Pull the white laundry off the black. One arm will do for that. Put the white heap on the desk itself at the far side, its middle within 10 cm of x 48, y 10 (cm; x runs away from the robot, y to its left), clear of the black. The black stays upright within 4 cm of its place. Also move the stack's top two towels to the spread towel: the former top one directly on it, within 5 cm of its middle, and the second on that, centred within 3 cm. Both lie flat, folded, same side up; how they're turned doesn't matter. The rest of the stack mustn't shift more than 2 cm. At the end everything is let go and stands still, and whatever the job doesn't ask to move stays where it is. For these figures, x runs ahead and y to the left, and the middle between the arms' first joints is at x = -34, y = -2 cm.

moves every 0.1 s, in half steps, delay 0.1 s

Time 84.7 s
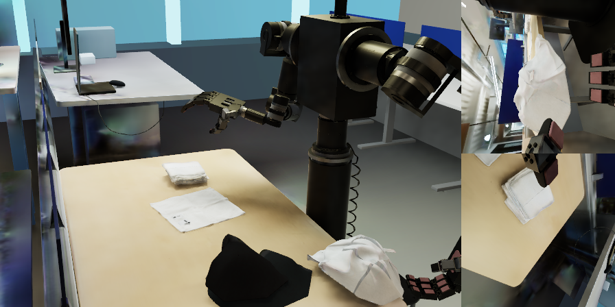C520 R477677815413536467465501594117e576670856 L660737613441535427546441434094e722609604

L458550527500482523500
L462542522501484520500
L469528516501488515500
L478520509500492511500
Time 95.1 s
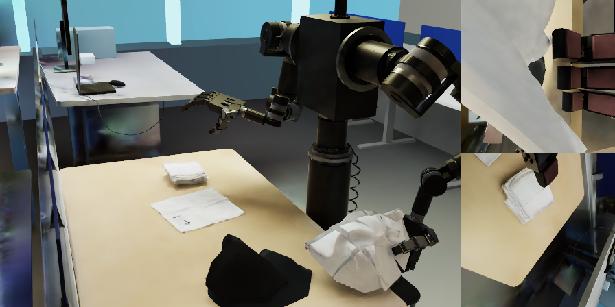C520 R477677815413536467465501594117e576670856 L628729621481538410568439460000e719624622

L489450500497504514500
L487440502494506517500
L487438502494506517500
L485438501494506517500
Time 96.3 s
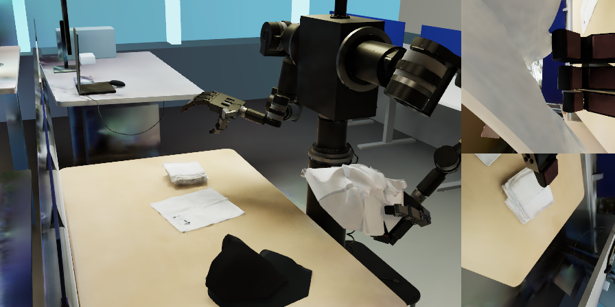C520 R477677815413536467465501594117e576670856 L614690620456513411583468454000e727603630

L476444496495508519500
L478448496495506519500
L484462498496504516500
L489474496498502510500
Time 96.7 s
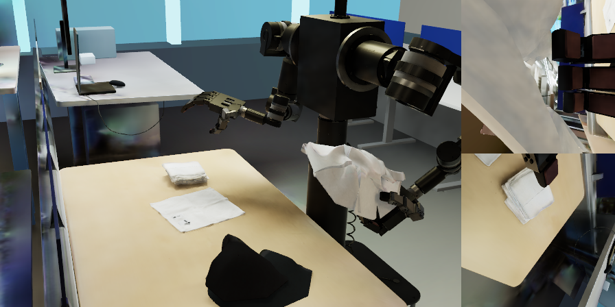C520 R477677815413536467465501594117e576670856 L609678619449503414584479450000e727600638

L494488498
hold
hold
hold
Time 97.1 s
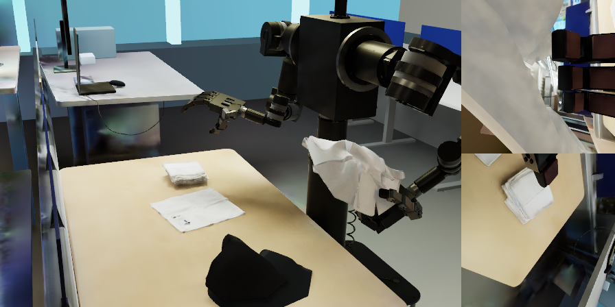C520 R477677815413536467465501594117e576670856 L608675619449501414584482449000e726601640

hold
L479494499
L456490499
L425480500499506502500
L402476500499508504500
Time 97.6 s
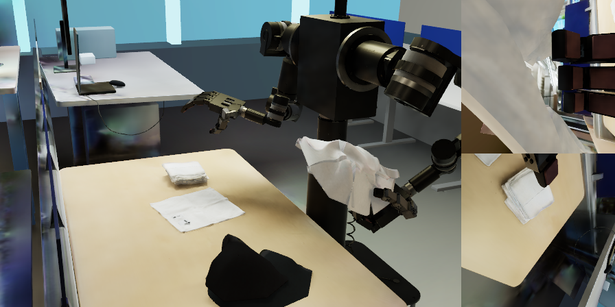C520 R477677815413536467465501594117e576670856 L601674618449501414584481450000e725607630

L390472503498506506500
L389470500501504504500
L387472501501504503500
L390476504500504500500
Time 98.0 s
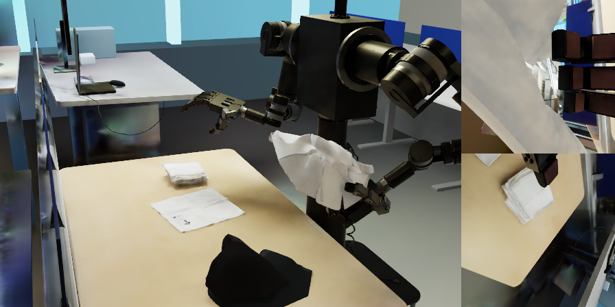C520 R477677815413536467465501594117e576670856 L578669619446500416583481447000e712629607

L389476506501504498500e425596536
L389478506501502496500
L390480509505500493500
L388476515503502492500e371596555
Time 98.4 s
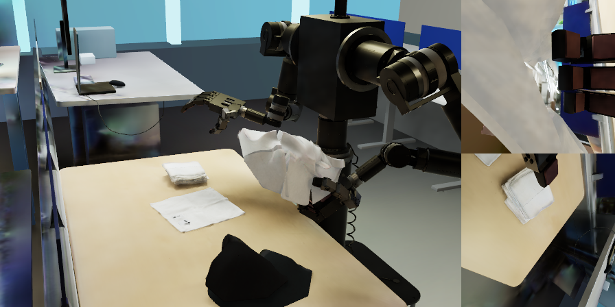C520 R477677815413536467465501594117e576670856 L555666621443503418580477444000e693651611

L388476516503500492500e362584564
L390480515503500491500
L387480518503502492500
L389484519501500492500
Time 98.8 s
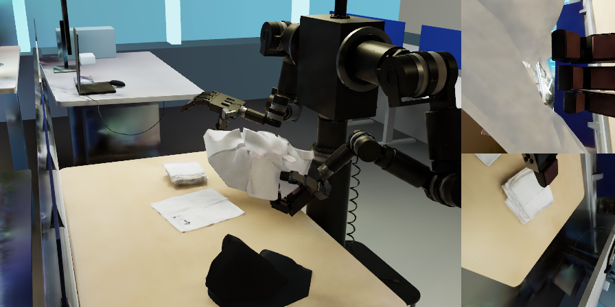C520 R477677815413536467465501594117e576670856 L531663624443509419577471443000e662667622

L390490522502500488500e352516557
L389492523502502488500e358502550
L389496525502500488500
L391502524500500487500
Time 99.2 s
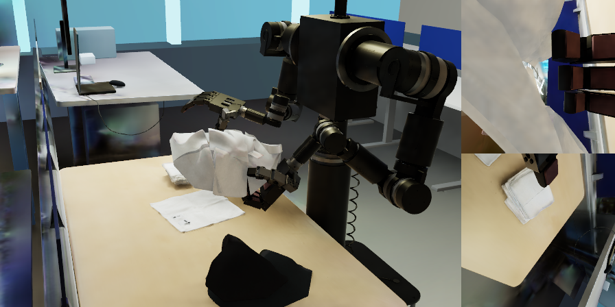C520 R477677815413536467465501594117e576670856 L507663629444515419573464442000e630670632

L392504527500502487500
L392504527501500485500
L393510525501500485500
L393516525501502485500
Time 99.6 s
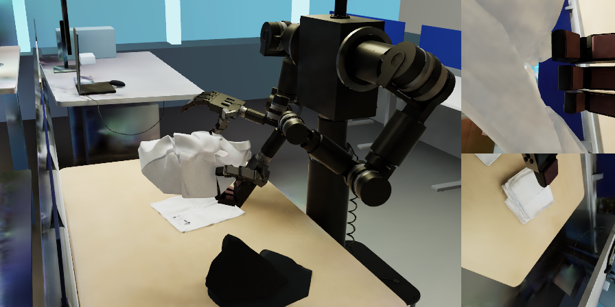C520 R477677815413536467465501594117e576670856 L487664633446521419569457442000e606665637

L399526521500500487500
L408540520502500490500
L424544515501500492500
L437538509500500494500
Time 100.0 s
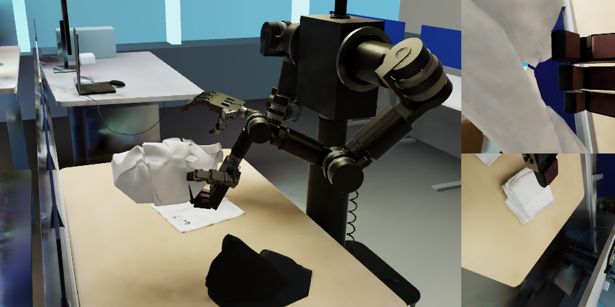C520 R477677815413536467465501594117e576670856 L465671638447527419565451441000e586654640

L457530508
L471518504499500496500
L484508503
L496498501
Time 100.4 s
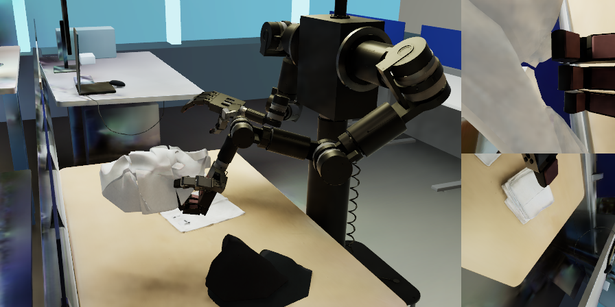C520 R477677815413536467465501594117e576670856 L454678640449529419563448442000e578648640

hold
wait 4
L496518501501498496500
L490536498500498494500
L487550500500496489500
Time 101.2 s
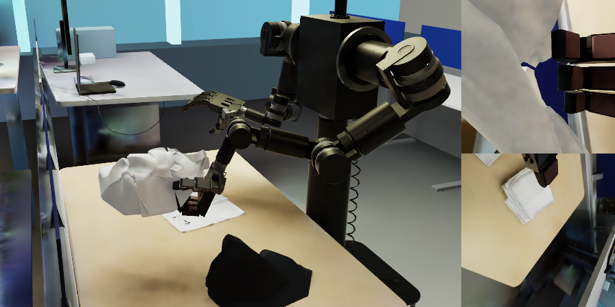C520 R477677815413536467465501594117e576670856 L453680640450530419562448442000e577647640

L485560499501494485500
L485560499502496488500
L488562498502496488500
L492560499500496487500
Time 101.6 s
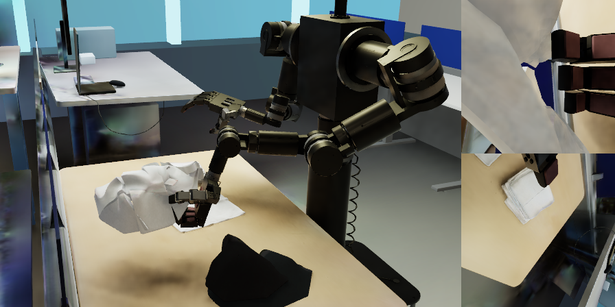C520 R477677815413536467465501594117e576670856 L450694639456536417559442444000e570639640

L491554501500496489500
L496544501501498492500
L496528501502498494500
L497528501
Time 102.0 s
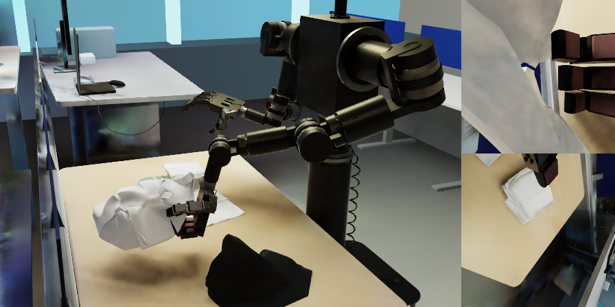C520 R477677815413536467465501594117e576670856 L449704639460539417557439445000e563630640

L498528499499500496500
L498524499499498496500e470446523
L499512496500500500500
L501510498
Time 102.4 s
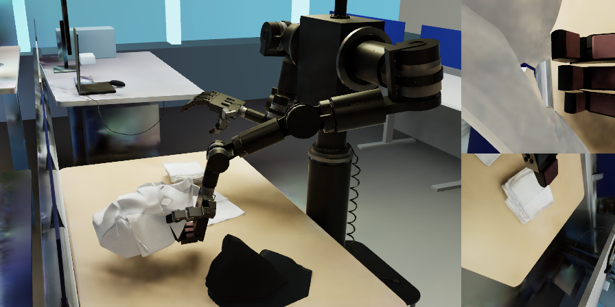C520 R477677815413536467465501594117e576670856 L448710639462541417556438444000e556618642

L500504500e503510522
Le503508520
Le501506520
Le502504518
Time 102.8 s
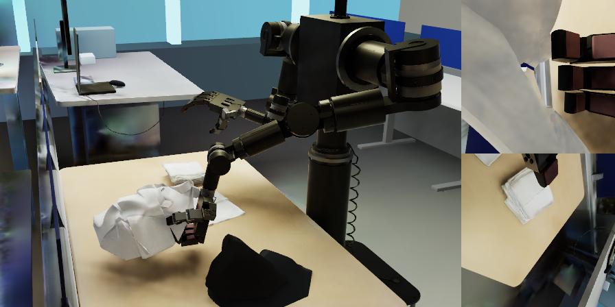C520 R477677815413536467465501594117e576670856 L448711639462541417556439444000e556619642

Le503504516
Le503506516
Le501504515
Le501504515
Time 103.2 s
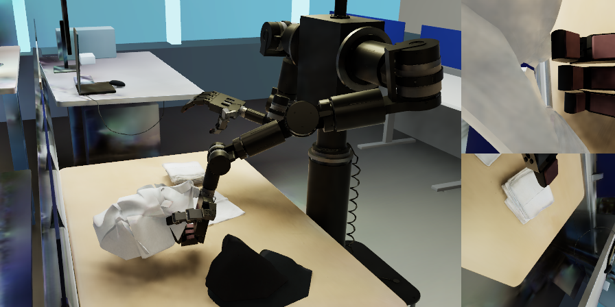C520 R477677815413536467465501594117e576670856 L448711639462541417556438444000e556619643

Le502506513
Le502504513
Le502504513
Le502504513
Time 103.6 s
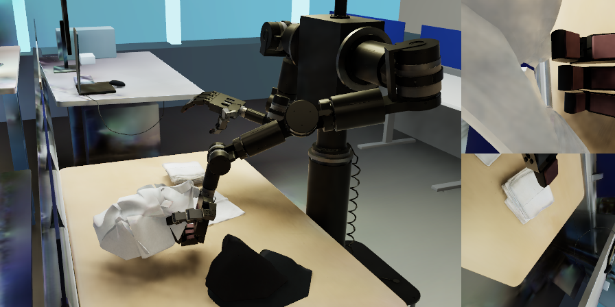C520 R477677815413536467465501594117e576670856 L448711639462541417556438444000e556619643

Le502504513
Le502504511
Le502504511
L500500500500500500540
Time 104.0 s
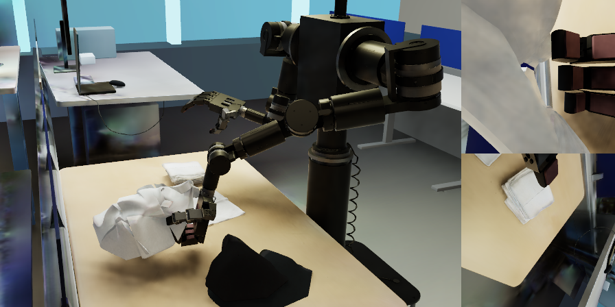C520 R477677815413536467465501594117e576670856 L448711639462541417556438444000e556619643

L500500500500500500540
L500500500500500500540
L500500500500500500540
L500500500500500500528
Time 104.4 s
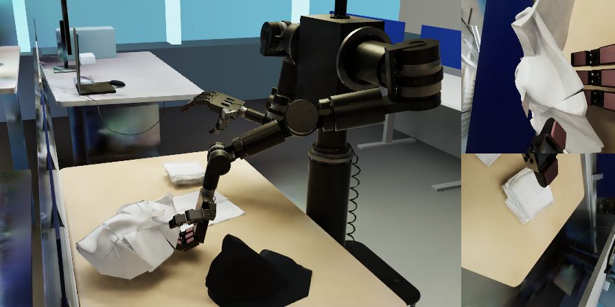C520 R477677815413536467465501594117e576670856 L448711639462541417556438444069e556619643

L500500500500500500510
hold
hold
hold
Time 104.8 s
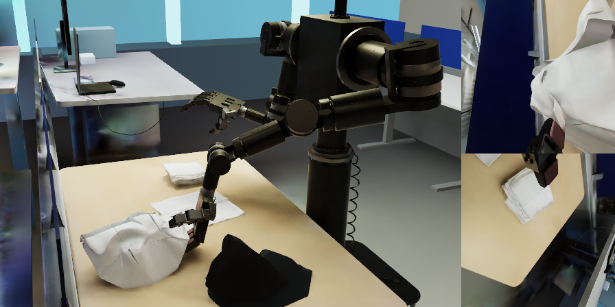C520 R477677815413536467465501594117e576670856 L448711639462541417556438444088e556619643

hold
hold
hold
hold
